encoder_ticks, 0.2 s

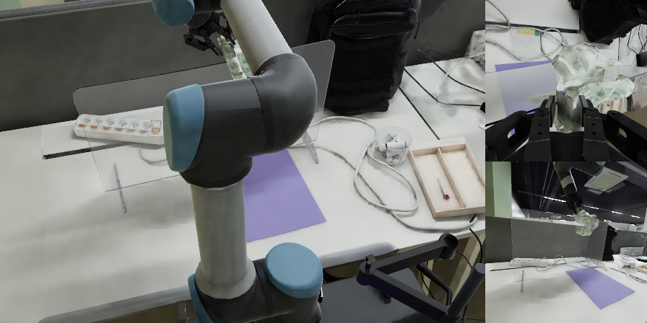R joints -180 -83 84 -94 -121 1, 555 3 449, 5 -53 -85, -5 -85 52, 28. Camera -478 237 1140, 67 -18 -72, -27 -96 0
-4,1101,3000,981,666,2059,28

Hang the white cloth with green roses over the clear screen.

-1,1232,2811,1227,653,2064,0
